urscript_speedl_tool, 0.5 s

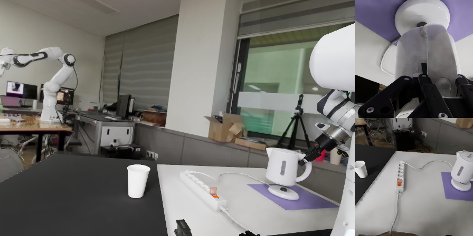R 626 186 896, -52 82 26, -45 0 -89, 26. Camera 364, 1 5 100, 99 -12 0

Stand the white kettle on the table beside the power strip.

speedl(in_tool([-0.064, 0.095, 0.045, 0.16, -0.01, 0.24]), a=5)
rq_move(254)
